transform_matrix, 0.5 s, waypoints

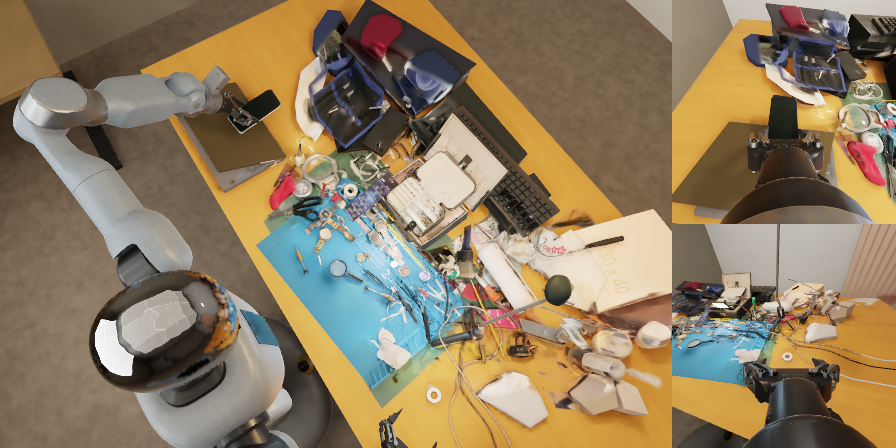R 300 -331 113, 78 22 -58, 25 -97 -3, 103. L 383 659 91, 52 9 -85, 13 -99 -3, 72. Camera 154 -192 1352, 19 30 -94, 84 -53 0
right matrix: 0.570 0.247 0.784 0.300 0.121 -0.969 0.218 -0.331 0.813 -0.029 -0.582 0.113; gripper: 0.103
left matrix: 0.844 0.126 0.521 0.383 0.090 -0.992 0.093 0.659 0.529 -0.031 -0.848 0.091; gripper: 0.072

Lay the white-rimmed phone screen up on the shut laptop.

left matrix: 0.859 0.040 0.510 0.331 0.032 -0.999 0.025 0.695 0.511 -0.005 -0.860 0.079; gripper: 0.031
